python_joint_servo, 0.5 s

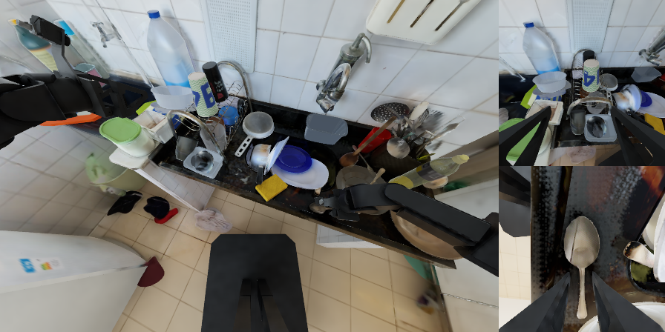R joints -8 56 44 -105 -24 42 59, 347 -293 14, 5 4 -100, 100 -8 5, 34. L joints 53 -83 -61 121 83 14 -20, 550 323 369, 84 -35 -42, -39 -92 0, 91. Torso joints 13. Base. Camera 218 27 570, 50 0 -86, 0 -100 0
right.servo_j([-0.134, 0.983, 0.771, -1.831, -0.417, 0.741, 1.028])
right.gripper.move(0.034)
left.servo_j([0.919, -1.449, -1.068, 2.107, 1.455, 0.248, -0.343])
left.gripper.move(0.091)
torso.move(0.013)
base.move(0.000, 0.000, 0.000)

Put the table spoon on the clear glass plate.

right.servo_j([-0.129, 0.980, 0.767, -1.828, -0.408, 0.751, 1.025])
right.gripper.move(0.000)
left.gripper.move(0.092)
